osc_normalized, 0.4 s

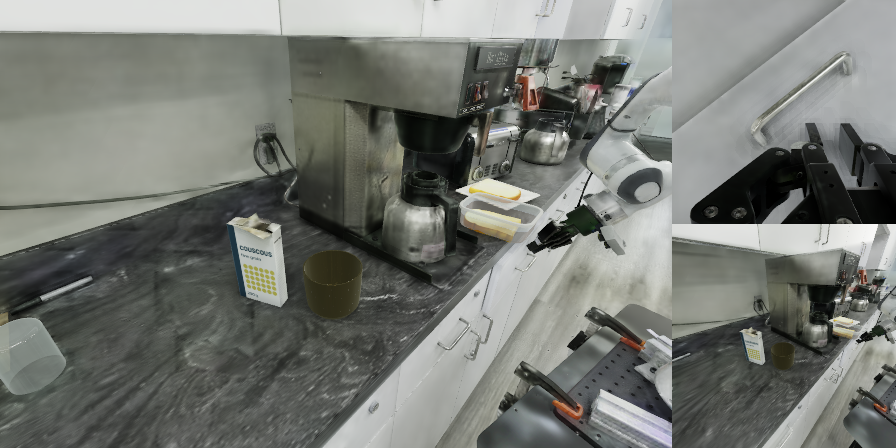R 422 -268 -84, 49 48 -73, 8 81 59, 21. Camera 53 634 438, 75 -46 -48, -53 -85 -1

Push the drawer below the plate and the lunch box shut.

[0.013, 0.006, -0.001, 0.000, 0.000, 0.000, 0.53]
